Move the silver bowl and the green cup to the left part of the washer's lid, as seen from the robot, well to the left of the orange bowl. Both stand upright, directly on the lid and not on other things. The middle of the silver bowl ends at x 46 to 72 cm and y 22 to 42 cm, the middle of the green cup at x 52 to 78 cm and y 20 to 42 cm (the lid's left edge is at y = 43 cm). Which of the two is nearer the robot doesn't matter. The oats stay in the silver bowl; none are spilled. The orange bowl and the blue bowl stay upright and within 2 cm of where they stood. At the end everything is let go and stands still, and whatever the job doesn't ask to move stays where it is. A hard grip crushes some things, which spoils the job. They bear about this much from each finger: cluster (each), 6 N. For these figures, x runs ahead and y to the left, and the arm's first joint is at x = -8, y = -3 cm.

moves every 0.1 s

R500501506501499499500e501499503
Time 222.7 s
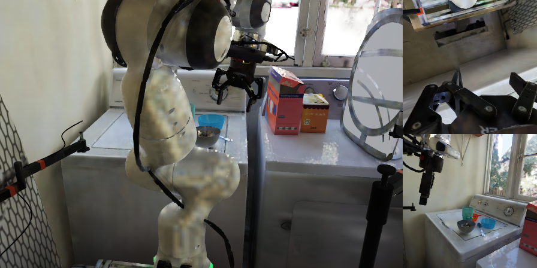C522 R523586505481598488411489544089e485518406

R500502522503497497500e504497510
R499504547507494494500e508493522
R496507575511490491500e511490536
R489510599513487489500e513488551
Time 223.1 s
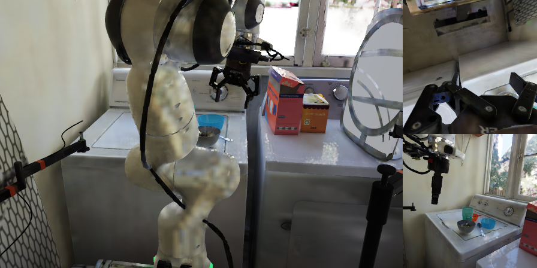C522 R522587518488599496408490538089e486516410

R478512617516483488500e513488563
R465514628518481488500e512490571
R453515630519479490500e508494575
R442515624519479491500e504498574
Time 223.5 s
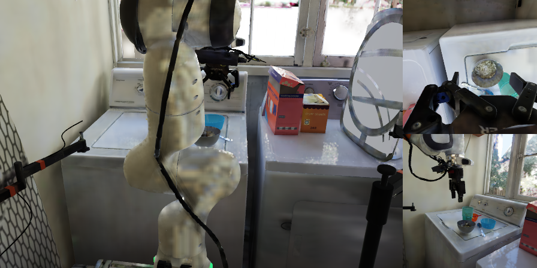C522 R510591555498599514402495520089e490514427

R437514613518479493500e501502569
R438512596517481495500e498505561
R447509576514484496500e497506549
R464505552510489497500e497505534
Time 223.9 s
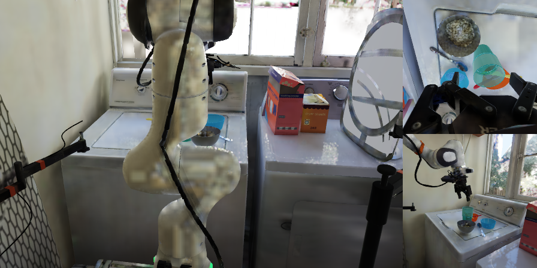C522 R491596583498595530400498502089e490514444

R483501530506493497500e499504520
R496498516503496498500
R503496508502497498500
R505496505502498498500
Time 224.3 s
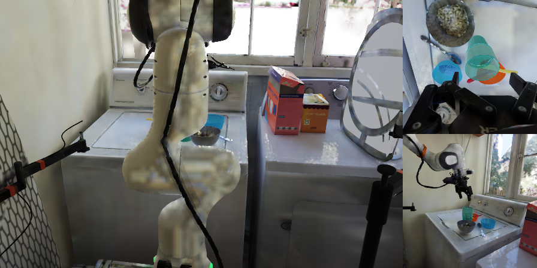C522 R487596588498594533400498499089e489515448

R504498503501498498500
R503499502
R503500502
R502500502
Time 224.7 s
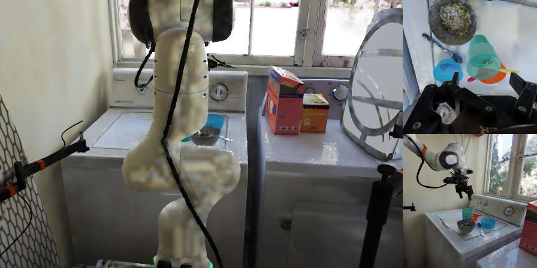C522 R488595588499594534400500497089e489515448

hold
hold
hold
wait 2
R507510506500501500460
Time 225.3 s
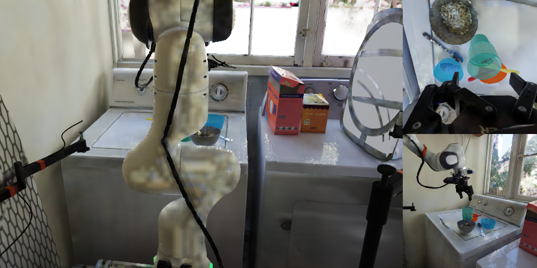C522 R489596589499594534400500497087e490515449

R514519512500502500460
R519530517500503500464
R520537520500503500475
R515542521500503500485
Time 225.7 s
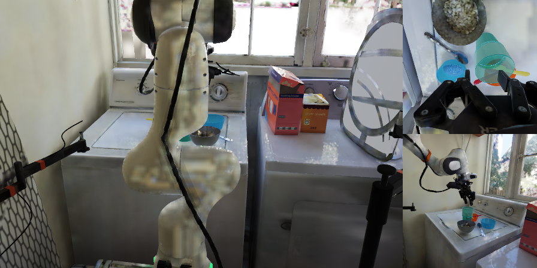C522 R493604593500594534400500500052e490517454

R510543520500502500495
R506537517
R503530514
R503517509500501500460
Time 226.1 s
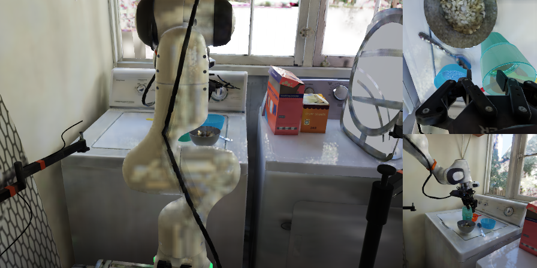C522 R495616598500594534400500500047e491519462

R503507505500501500460
R503500502500501500460
R503497500500501501465
R503497499500502501475
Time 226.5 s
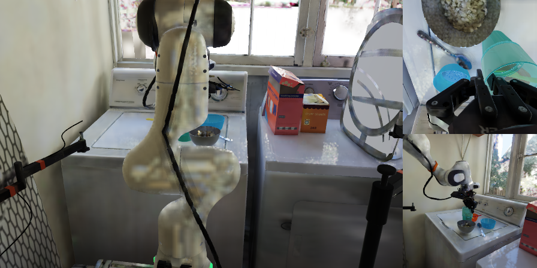C522 R495617599501594534400501500010e491520464

R502498498500501501486
R500499498500501501495
R498499497500501501495
R494491497500501501495
